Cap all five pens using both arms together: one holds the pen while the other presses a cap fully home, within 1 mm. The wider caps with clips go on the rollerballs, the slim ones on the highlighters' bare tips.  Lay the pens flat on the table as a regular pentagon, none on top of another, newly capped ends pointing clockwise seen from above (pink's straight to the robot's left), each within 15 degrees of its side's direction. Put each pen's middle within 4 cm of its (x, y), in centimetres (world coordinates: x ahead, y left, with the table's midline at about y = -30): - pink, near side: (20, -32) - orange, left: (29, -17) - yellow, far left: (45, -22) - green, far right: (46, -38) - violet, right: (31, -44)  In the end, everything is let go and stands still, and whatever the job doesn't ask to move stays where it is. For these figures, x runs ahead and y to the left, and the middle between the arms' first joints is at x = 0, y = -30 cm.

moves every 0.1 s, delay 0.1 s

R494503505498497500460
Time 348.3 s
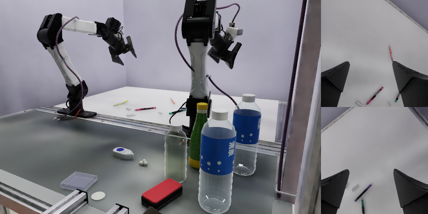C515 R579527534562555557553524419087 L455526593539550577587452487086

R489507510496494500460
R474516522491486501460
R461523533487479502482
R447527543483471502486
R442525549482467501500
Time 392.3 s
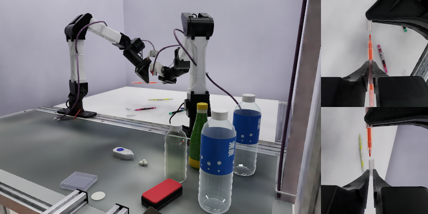C515 R503554567435543563495415552009 L485553565573567486514465407008

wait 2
R500500499
R499501499
R497501498
R494500498
R491499499
R488498499
R488497499
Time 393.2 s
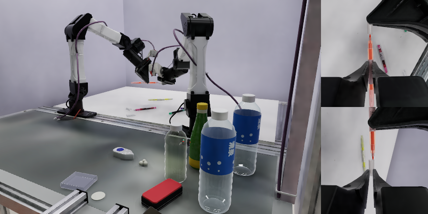C515 R501555566435544563494415553009 L485553565573567486514465407008

R487498499
R482497496501498502492 L504496501501500498492
R477496493500495503492 L508492503503501496492
R467495486500489506492 L516485506505502491492
R457492480499483508492 L524478511508503487492
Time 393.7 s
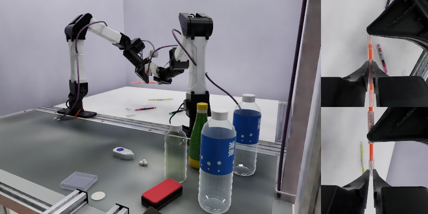C515 R496554565435543563495415553009 L485553565573567485514465408008

R450491476500479509492 L527474512510503485492
R444490472500477509492 L531470513511504482492
R449490474499478509492 L530470514511503483492
R449490474500478509492 L530470514511503483492
R449490474500478509492 L530471514511503483492
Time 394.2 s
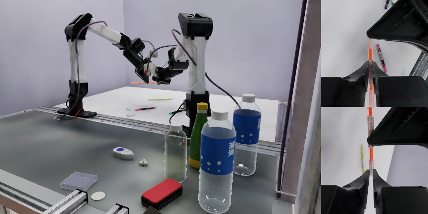C515 R495554565434542562495415553009 L485553565573567485514464408008

R449490474500478508492 L530470514511503483492
R465493484500485505492 L521480511508502488492
R481496493500493503492 L512489508505500493492
R492498498501498501492 L506494506503499497492
R502499503501502499492 L499499503501498500492
R501499503 L500499503
R500499502 L500499503
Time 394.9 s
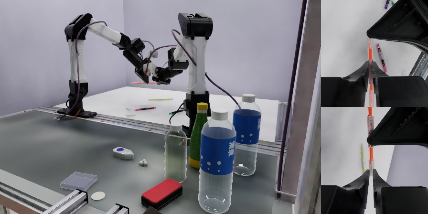C515 R495554565435543563495415553009 L485553565573567485514464408008

R500499502 L500499503
R500499502 L500499503
R500499502 L501499502
R500499502 L501499502
R500499502 L501499502
L500499503
L500499502
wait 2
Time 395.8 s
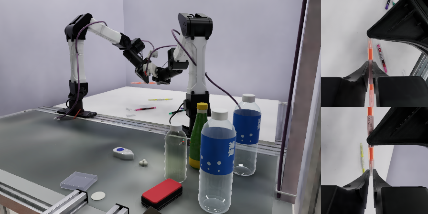C515 R495554565435542564495415552009 L485553565573567485514464408008

hold
hold
R499499500500500500524
R499499500499500500524
R499499500499500500522
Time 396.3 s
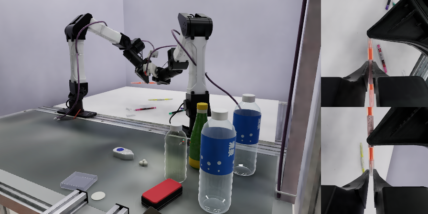C515 R495554565436542564495415552020 L485553565573567486515464408008

hold
R500497501 L498501498
R500497501 L498501498
R500496502 L498501498
R503494499 L497501498
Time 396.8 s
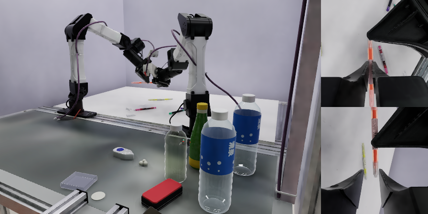C515 R495555565436544563495416554032 L485553566574566487515465407008

R506492496 L498501498
R514494487496502501500 L496503500500498503492
R522493478491504502500 L495506503501495506492
R528496472481513507500 L489511510503483514492
R533501470471522511500 L483515515504472521492
R530510475461531516500 L478517517506458526492
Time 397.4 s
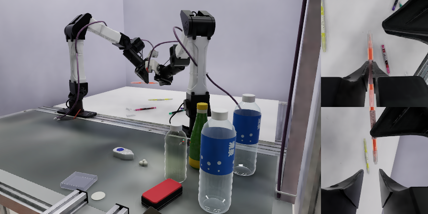C515 R500552560439548563503422562032 L483554569569572497527470409008

R528515481455538519500 L473518518508447528492
R527511488455544521500 L471517519512439524492
R527512489455548521500 L468516520517434519492
R528519487455551520500 L470516519522435510492
R528523486454553520500 L473515519526438503492
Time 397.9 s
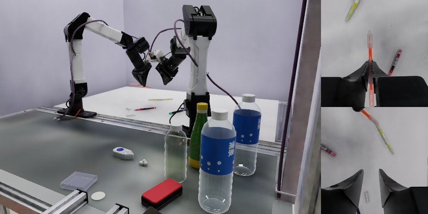C515 R507553558455566560551464578032 L476560570536584540580495440008

R529521485457556518500 L482519515524449497492
R528517486460558517500 L494520514522459491492
R528516485463560515500 L500525513517472491492
R528515485465562513500 L503532511512481493492
R529514486468564511500 L502536509507489497492
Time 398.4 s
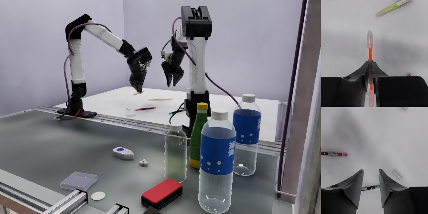C515 R515557556476584548594507535032 L471570570515573567598500479008

R529514486470565508500 L500535507505493500492
R529513486474567505500 L501528506504496501492
R529512486476568502500 L501524505504497502492
R531512485480569499500 L500519505504498502492
R532511486482570496500 L499516505504498502492
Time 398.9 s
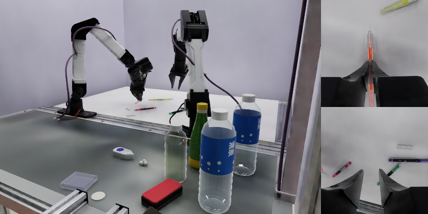C515 R522561555498595531589515458032 L471579571512573568599499483008

R534511485485570492500 L498512504504498503492
R534510486488570488500 L499509504504498503492
R535511487492569485500 L498508504503498503492
R535511487495568482500 L497508503503498504492
R531515489498559482500 L497508503503498504492
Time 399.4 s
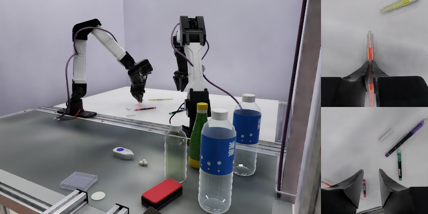C515 R529564556523597511532503405032 L471580571513572568599498483008

R527519491499551483500 L496508503503498504492
R523526492499537486500 L497506502503499504492
R519530494500525489500 L499502502
R514527492499514492500
R512526488497507493500
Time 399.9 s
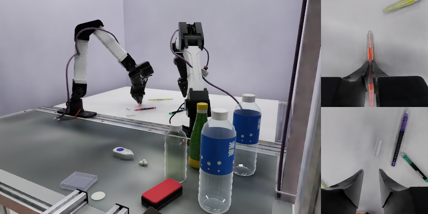C515 R535573557536593499487504401032 L471582572510570570599502485008

R511520487495504494500
R510514489495502495500
R509510489495501495500
R509508488495500496500
R509508488495499496500
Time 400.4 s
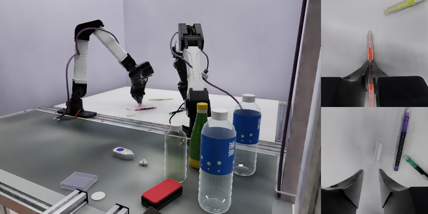C515 R535576557537593499484505401032 L470582572509570571599502485008

R509508487494499496500
R508506488495499496500
R506503492496499497500
R505502493497500498500
R503501495
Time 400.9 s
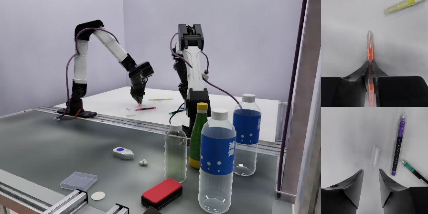C515 R537577555540592496484503401032 L470582572509570571599502485008

R501501495
R500500496
R499500498
hold
hold
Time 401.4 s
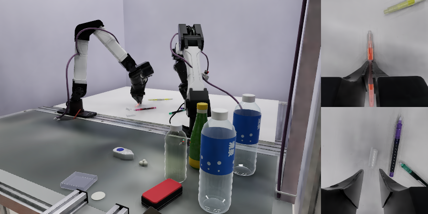C515 R537578553541591495484501401032 L470582572509570571599502485008

hold
hold
hold
R501497497500497502500 L500500500499500499538
R503495493500495503500 L500500500499500499538
R507486479501485507500 L500499500499500499533
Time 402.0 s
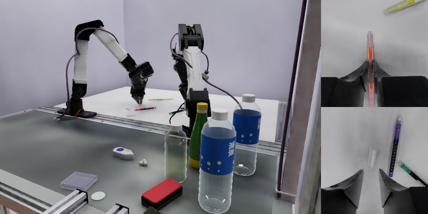C515 R537579552541591493486499401032 L470582572509570571599502485043

R511474472505476511500 L500498500
R515455462510463515500 L500493500
R517442461515454517500 L500489501
R517444455516446513500 L499477501
R517451451515442508500 L498466500500500500500
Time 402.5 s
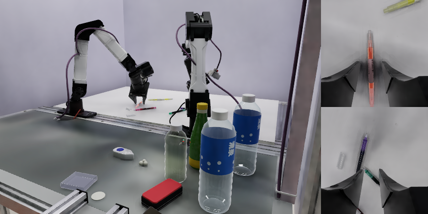C515 R546568530528596505519500402032 L470582572509571570599502485045

R517460449515439500500 L502454495499502501484
R518464448516437494500 L505449490498504503484
R519466452518439487500 L520455477496510503488
R519466456519441482500 L533465466495516504500
R517472469516451481500 L544476454493521505500
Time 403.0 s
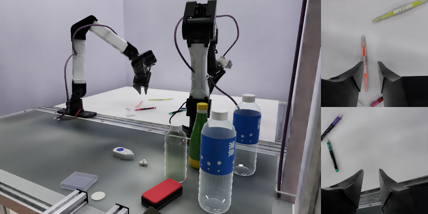C515 R555555503521592534572509431032 L479565569516571569597500478030

R514477479513460482500 L551486450492524506500
R507487494508471487500 L555497447492526508500
R502493502506480493500 L555502446492527509500
R498496509505486496500 L557505445493528509500
R498495511505490498500 L559506445493529508500
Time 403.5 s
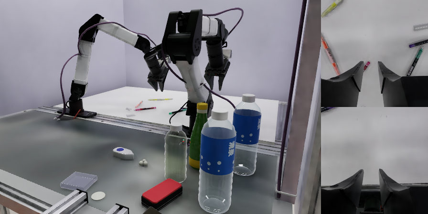C515 R560550494523586546589500455032 L504561550533576555586500448030

R498495511506493499500 L553512451494527507500
R498495511506495500500 L546517456495525507500
R499495511506496500500 L532524469497519505500
R500495510505497499500 L524527478498514503500
R501495508504499499500 L512527487498509502500
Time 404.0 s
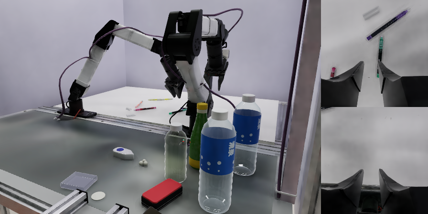C515 R559550496520585549592502461032 L522569536541582541569502427030

R501497505503500499500 L509523493499505501500
R502498502 L506514495499503499500
L503510496
L501507496
L499507496
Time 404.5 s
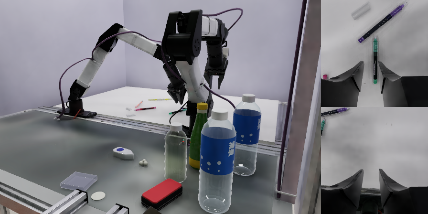C515 R559549497520583552592502461032 L525573535543581539566501425030

L498507497
L497508497
L497506497
L499504497
L500501498
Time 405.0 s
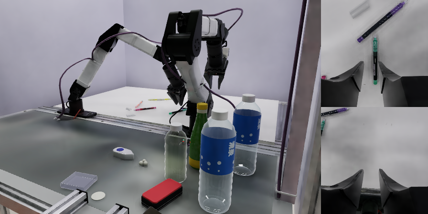C515 R559549497520583552592502461032 L524575534542582538566501425030

hold
hold
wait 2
L501505499
L502509498
L502517497
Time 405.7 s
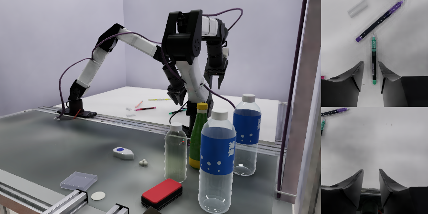C515 R559549497520583552592502461032 L524575534543582538565501424030

L502524496500500501500
L501524497
L501521498500499501500
L502513499
L502509500500499500500
